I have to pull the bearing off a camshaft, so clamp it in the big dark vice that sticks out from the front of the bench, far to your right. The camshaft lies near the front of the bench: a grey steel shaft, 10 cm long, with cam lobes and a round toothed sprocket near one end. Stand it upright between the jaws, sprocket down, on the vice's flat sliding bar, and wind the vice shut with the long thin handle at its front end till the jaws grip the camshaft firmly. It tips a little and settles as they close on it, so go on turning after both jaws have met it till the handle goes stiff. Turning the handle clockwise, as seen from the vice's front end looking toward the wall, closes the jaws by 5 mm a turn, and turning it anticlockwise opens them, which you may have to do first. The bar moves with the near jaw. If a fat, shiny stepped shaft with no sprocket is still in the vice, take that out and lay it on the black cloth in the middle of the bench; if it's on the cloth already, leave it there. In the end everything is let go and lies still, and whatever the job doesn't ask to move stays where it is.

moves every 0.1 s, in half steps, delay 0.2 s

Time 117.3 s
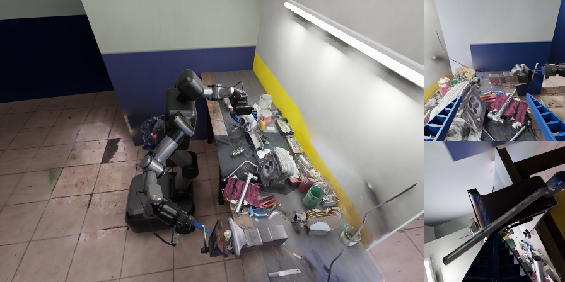C544 R499732342590522463491594534000e419727429 L553687480518501402402499482100e511712600

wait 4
R497492508500502498500
R494484515499504496500
R491478519498504498500
R491478521498504500500
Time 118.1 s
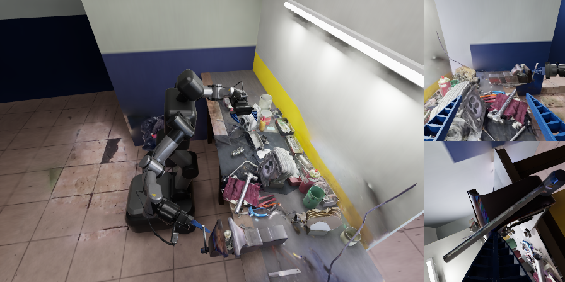C544 R498732343590521462493593535000e418727431 L553687480518501402402499482100e511712600

R494486513
R499492494
R503490478e504478482
R512482473e510472475
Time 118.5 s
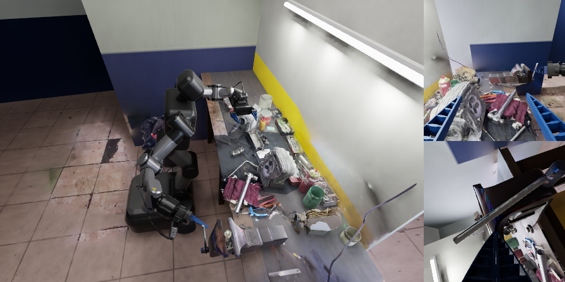C544 R496729345589520459495593535000e414727433 L553687480518501402402499482100e511712600

R514486474
R514486474
R512484473
R511482467
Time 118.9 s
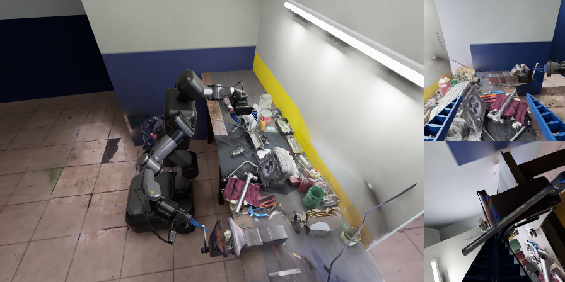C544 R497728341589521460494593536000e417723430 L553687480518501402402499482100e511712600

R511482463
R509482461
R509482461
R506482471
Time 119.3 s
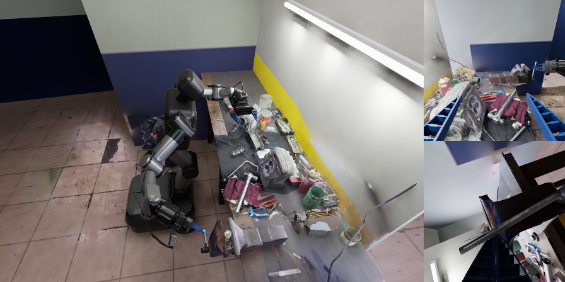C544 R498727337590521461493593536000e420721426 L553687480518501402402499482100e511712600

R506484469
R507486463
R508486459
R508486459
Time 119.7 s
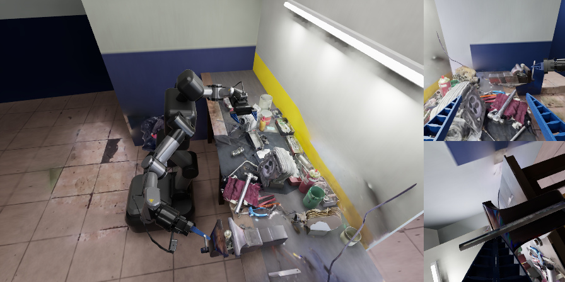C544 R499726331590521461493593536000e426719422 L553687480518501402402499482100e511712600

R506486471
R506488471498508498500
R505492462498508500500
R508494457498508502500
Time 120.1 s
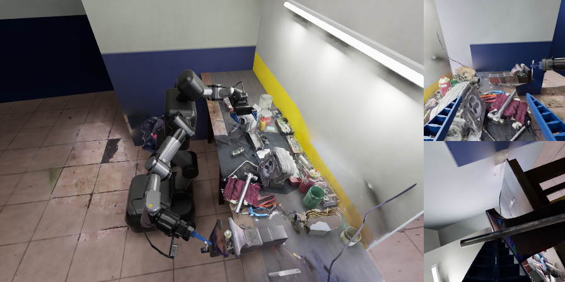C544 R500726327590521461494593536000e431716418 L553687480518501402402499482100e511712600

R508496459498510502500
R504498468498508502500
R500504468497510504500
R499508462497514504500
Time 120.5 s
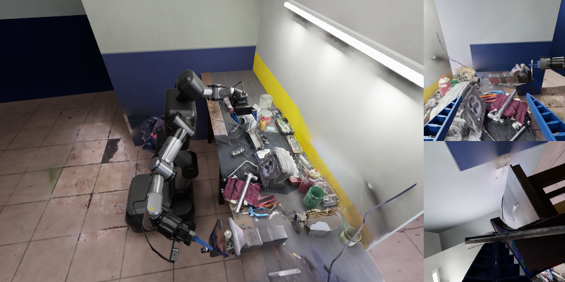C544 R502726322588521458495593535000e437714415 L553687480518501402402499482100e511712600

R500512460497518506500
R498514457499518506500
R500500500500500500500
R500500500500500500500
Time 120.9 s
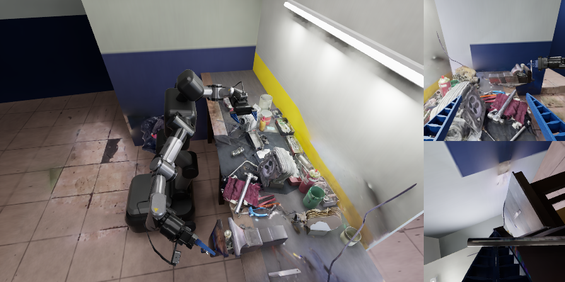C544 R504726318586522453495594535000e438713415 L553687480518501402402499482100e511712600

R495496505
R499496506
R497502506e492504503
hold
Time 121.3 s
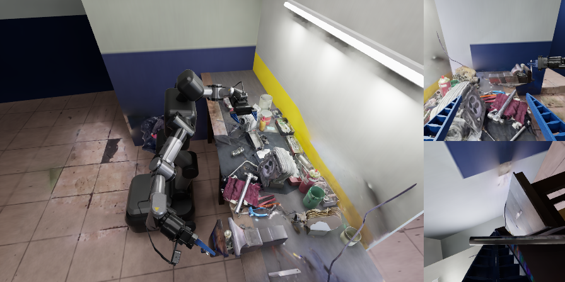C544 R504726318585521452497593535000e437714415 L553687480518501402402499482100e511712600

hold
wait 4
R490498503
R479496505
R471496508
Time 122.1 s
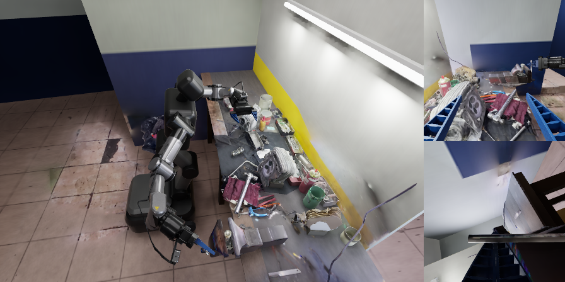C544 R503726318585522452496594535000e436714416 L553687480518501402402499482100e511712600

R471494508
R471494508
R473494506
R473496506
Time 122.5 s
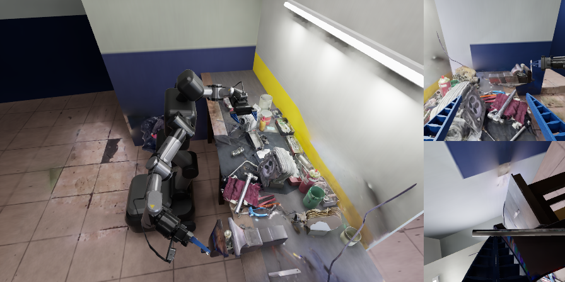C544 R497725320585522452496594535000e432715417 L553687480518501402402499482100e511712600

R473496508
R473496508
R475496507
R477496507
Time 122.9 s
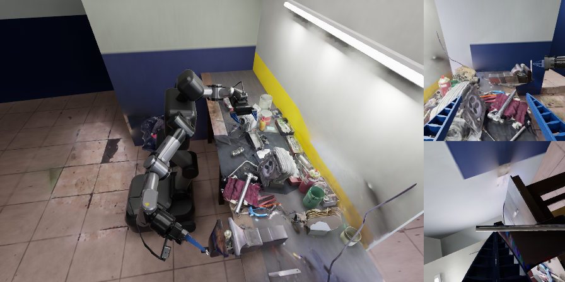C544 R492724322585522452496593535000e429715419 L553687480518501402402499482100e511712600

R479496505
R481496505
R485496504
R487498504500500500540
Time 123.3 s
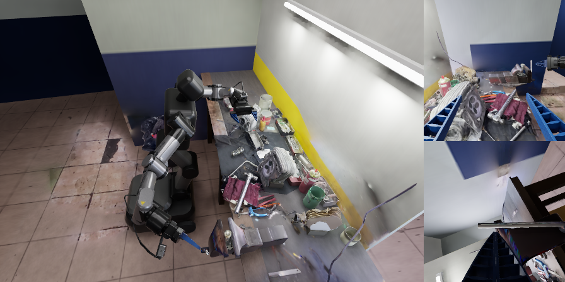C544 R488723323585522452496593535000e426714420 L553687480518501402402499482100e511712600

R489496507500500500540
R489496507500500500540
R489496505500500500540
R491496505500500500540
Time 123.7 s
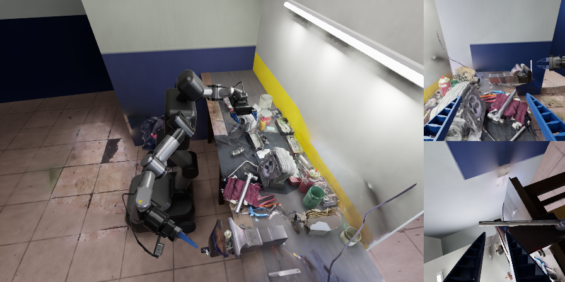C544 R486723324585522452496593535037e425714421 L553687480518501402402499482100e511712600

R491498505500500500540
R491498505500500500526
R491498505500500500512
R493496505
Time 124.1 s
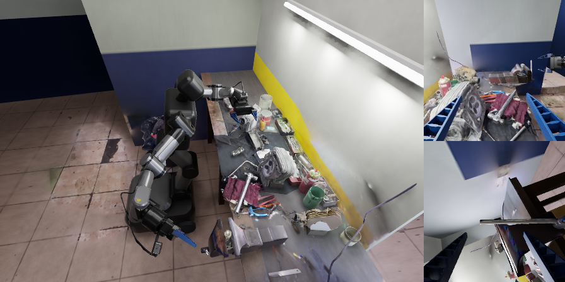C544 R484723325585522452496593535098e423714422 L553687480518501402402499482100e511712600

R494496503
R494498503
R491498505
R491498505
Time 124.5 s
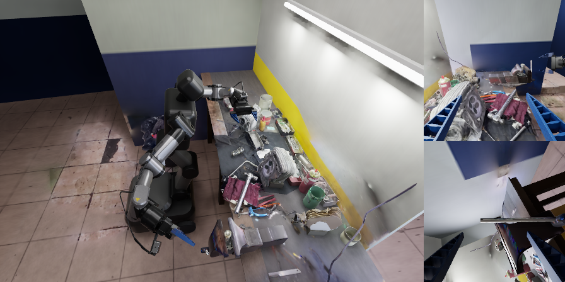C544 R483722325585522452496593535100e422715423 L553687480518501402402499482100e511712600

R493496505
R494498503
R494498503
R494498501
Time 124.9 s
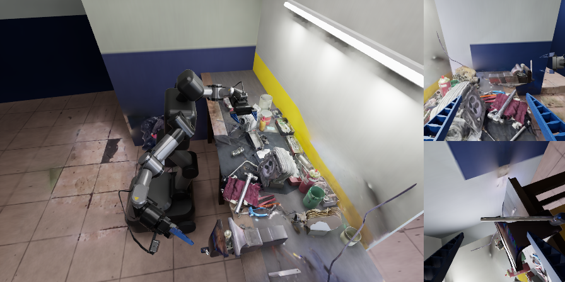C544 R481722326585522452496593535100e421715423 L553687480518501402402499482100e511712600

hold
hold
hold
hold
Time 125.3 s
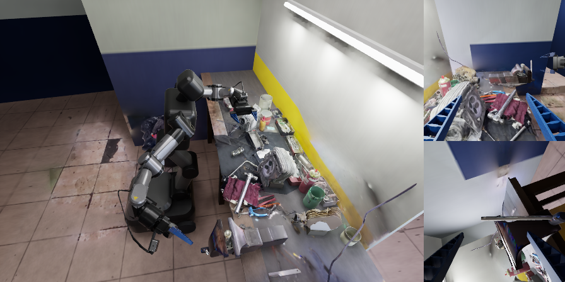C544 R481722327585522452496593535100e421715423 L553687480518501402402499482100e511712600

hold
hold
hold
hold
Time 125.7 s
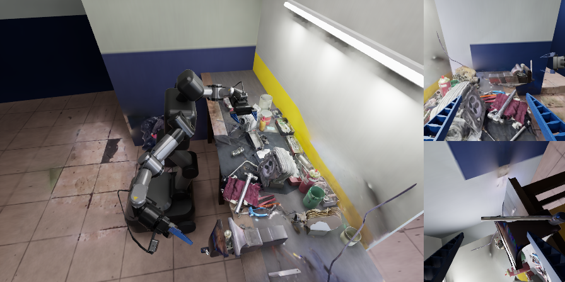C544 R481722327585522452496593535100e421714423 L553687480518501402402499482100e511712600

hold
hold
hold
hold
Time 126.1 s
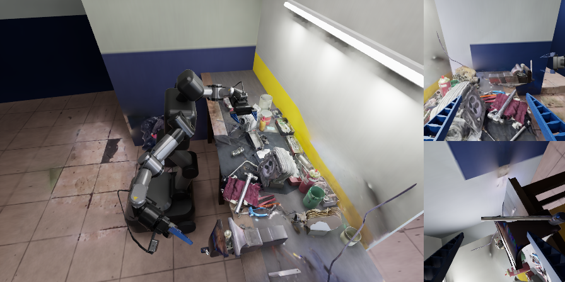C544 R481721327585522452496593535100e421714423 L553687480518501402402499482100e511712600

hold
hold
hold
hold
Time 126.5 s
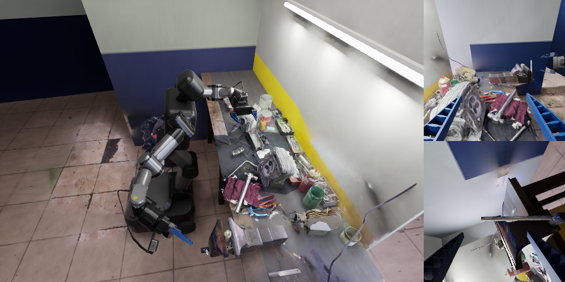C544 R481721327585522452496593535100e421714423 L553687480518501402402499482100e511712600

done
